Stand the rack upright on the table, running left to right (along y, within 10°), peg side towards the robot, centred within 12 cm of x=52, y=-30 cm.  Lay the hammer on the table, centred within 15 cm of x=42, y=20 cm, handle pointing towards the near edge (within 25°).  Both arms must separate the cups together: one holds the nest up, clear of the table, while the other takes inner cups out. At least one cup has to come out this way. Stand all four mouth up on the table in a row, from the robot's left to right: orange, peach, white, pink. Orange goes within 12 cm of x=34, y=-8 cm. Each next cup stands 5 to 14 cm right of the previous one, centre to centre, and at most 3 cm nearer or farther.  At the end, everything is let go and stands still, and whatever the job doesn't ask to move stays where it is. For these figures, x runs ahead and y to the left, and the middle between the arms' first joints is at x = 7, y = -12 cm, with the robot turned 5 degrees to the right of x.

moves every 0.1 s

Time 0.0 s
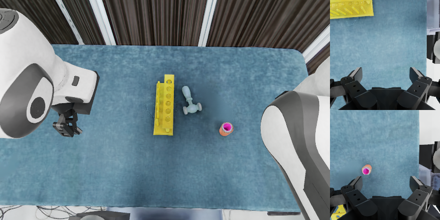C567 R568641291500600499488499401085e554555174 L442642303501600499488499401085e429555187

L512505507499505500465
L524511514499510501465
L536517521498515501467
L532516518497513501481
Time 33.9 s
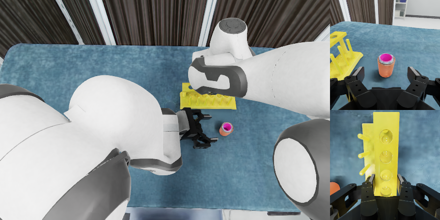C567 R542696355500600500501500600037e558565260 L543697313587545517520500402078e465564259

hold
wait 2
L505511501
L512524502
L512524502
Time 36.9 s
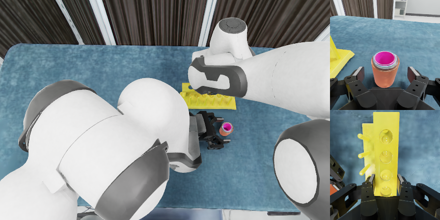C567 R541696355500600500501500600037e558565260 L557711315587546517519500402078e476576267

L499500502
hold
hold
hold
hold
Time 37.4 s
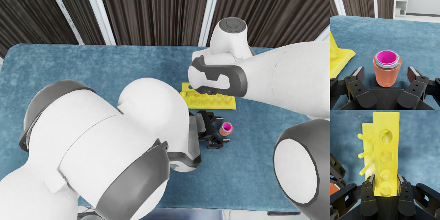C567 R541696355500600500501500600037e558565260 L557711316587546517520500402078e476576267

R500500500500500500518 L500500499500500499460
R500500500500500500518 L500500499500500499460
R500500500500500500518 L500500499500500499460
R500500500500500500511 L500499499500500499460
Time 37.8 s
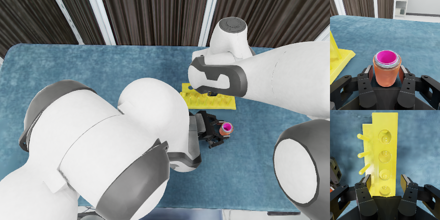C567 R541696355500600500501500600054e558565260 L557711316587546517520500402044e476576267

L500499499500500499460
L500499499500500499460
L500499499500500499460
L500499499500500500460
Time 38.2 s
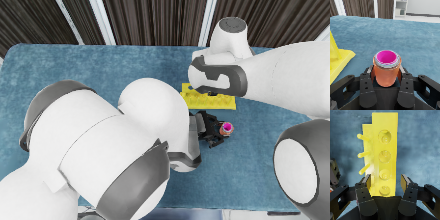C567 R541696355500600500501500600054e558565260 L557711316587546517520500402041e476576267

hold
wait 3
R500483500 L500490499
R500465500 L500481499
R498456497500504500500 L499471499
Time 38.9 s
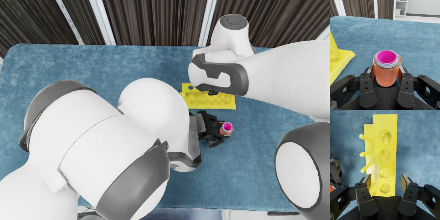C567 R542692355500600499502501600054e558564258 L557710316587545517520500402041e475575266

R494453494500507500500 L499463499
R492465492500515500500 L491460495
R491480490500522499500 L484460491
R490493489500526499500 L472468486498502502490
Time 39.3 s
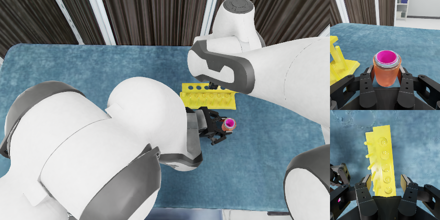C567 R540680354500600500515500599054e557560252 L557702317588544519520502402041e472571263

R490500487500528499500 L462476483498503502490
R491503486500528500500 L454484482497505502490
R492502485500529499500 L450488483497505501490
R493500485501529499500 L451489484497505499490
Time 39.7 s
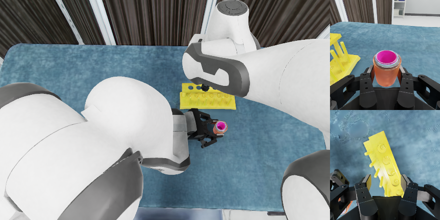C567 R536680351499600498542502591054e556559251 L547700313587546517518502402041e467566260

R493498485501529499500 L452489484498505499490
R493498484502529499500 L453488483498505499490
R493498484502530499500 L454487482499505499490
R493499485502530499500 L455486481499505499490
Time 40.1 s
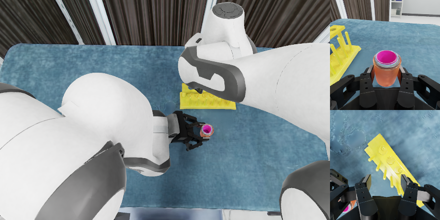C567 R533680348500600498566502575054e554558248 L534700310588546514515500401041e462563260

R493499485502530499500 L455486481500506499490
R492500486502529499500 L455487481500506499490
R492500487502529499500 L455487482500506499490
R492500487502529500500 L455488482500506499490
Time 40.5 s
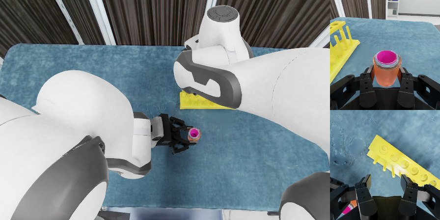C567 R530679344500600497585502553054e553556246 L522700306588546510512499401041e457561259

R493500487503529500500 L455488482500506499490
R493500487503530499500 L455488482501506499490
R493500486503530499500 L455488482501505499490
R492500486503529499500 L455488481501505499490
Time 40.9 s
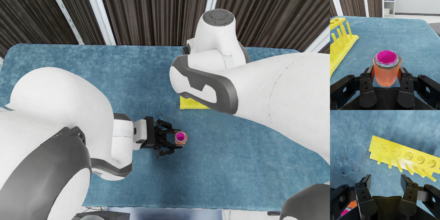C567 R527679341500600497596501526054e552555244 L510700303589546507508500400041e452559259

R492500487503529499500 L456488481500505499490
R492500487503529500500 L458488481500505499490
R493500487502529500500 L460488482500505499490
R493500487502529500500 L465488483500505499490
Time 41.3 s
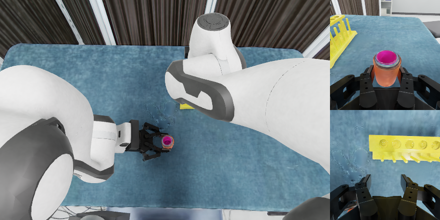C567 R524678338500600497600500498054e551555242 L499700299589546505506499400041e447558259

R493499487502530499500 L469488485501505499490
R493499487503530499500 L474489486501505499490
R492499486503530499500 L478489487501504500490
R492500486503529499500 L481490488500504500490
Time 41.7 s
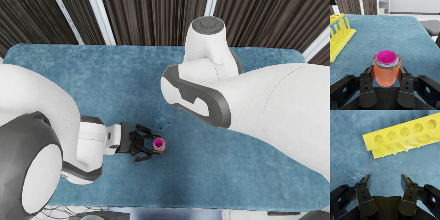C567 R521678335500600497595499469054e551554239 L492699297589546503504500400041e444557259

R493500487503529500500 L483489488500504499490
R493500487503529500500 L484489489500504499490
R493500487503529500500 L484490489500503499490
R493500487502529500500 L484490489500503499490
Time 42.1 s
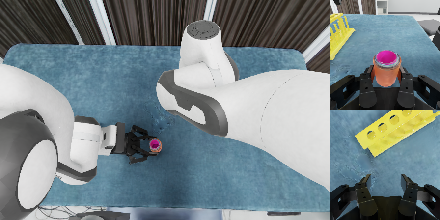C567 R518678332500600497583499444054e550553237 L489699296589546502502499400041e442557259

R493500487502529500500 L484490489501503499490
R493500487503529499500 L482490489501503499490
R493500487503530499500 L481490489501504499490
R493500487503530499500 L484489489500503499490
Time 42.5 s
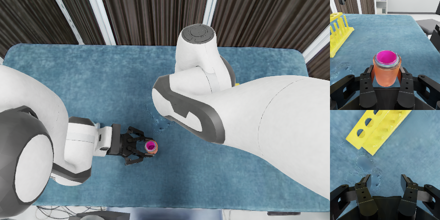C567 R515677328500600497563498422054e550552235 L485699295589546501501500400041e441557259

R493500487503529499500 L489489491
R493500487503529500500 L493490492
R493500487503529500500 L495490491500503500490
R486500479503525500500 L495490492500503500490
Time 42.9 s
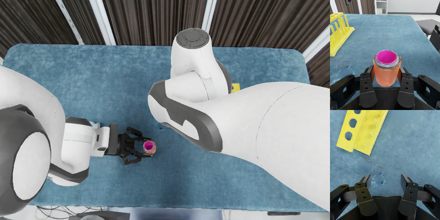C567 R512677325500600497538498408054e549552233 L484699295589546501501499400041e440557258

R479500470503520500500 L495490492500503500490
R473500464503516500500 L495491494
R470500459503515500500 L496493496
R470500458503514500500 L498496498
